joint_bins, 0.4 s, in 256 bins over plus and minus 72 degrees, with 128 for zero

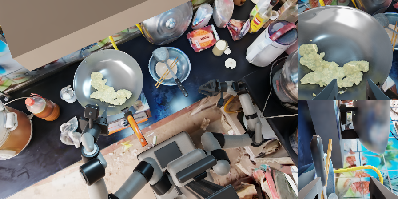R joints 42 75 71 -118 45 -65 -51, 322 -253 144, 37 93 -3, 7 0 100, 44. L joints -13 120 68 -90 106 79 -51, 366 234 438, 67 -56 -50, -64 -77 0, 27. Camera 127 155 1231, 24 -12 -96, -45 -89 0

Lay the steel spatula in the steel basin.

done
